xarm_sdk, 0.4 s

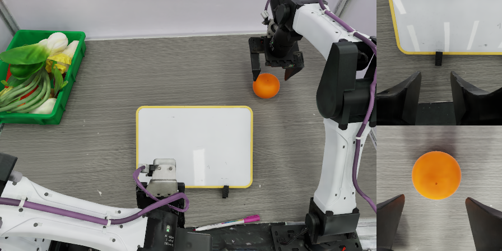R 456 -276 91, 28 0 -96, 0 -100 0, 89. L 96 49 89, 85 -3 -53, -5 -100 -2, 41. Camera -120 -3 723, 54 -2 -84, -5 -100 -1
right.set_servo_cartesian([455.6, -275.5, 90.7, -179.8, -16.5, -0.3])
right.set_gripper_position(850)
left.set_servo_cartesian([95.7, 49.0, 89.5, -177.9, -58.3, -4.7])
left.set_gripper_position(387)

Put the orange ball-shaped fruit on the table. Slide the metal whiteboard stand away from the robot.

right.set_servo_cartesian([458.5, -276.4, 49.5, -180.0, -16.7, -0.5])
left.set_servo_cartesian([114.6, 43.8, 49.3, -178.3, -58.0, -4.3])
left.set_gripper_position(378)
